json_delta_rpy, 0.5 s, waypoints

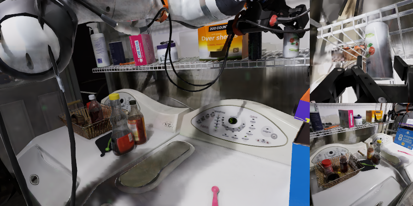R 900 -255 386, 73 -20 -65, 27 96 0, 54. Camera 200 -481 416, 58 76 -29, 76 -63 -13

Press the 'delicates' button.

{"arm": {"position": {"x": -98.1, "y": 48.8, "z": -8.2}, "rotation": {"roll": -0.4, "pitch": -2.1, "yaw": 2.2}}}
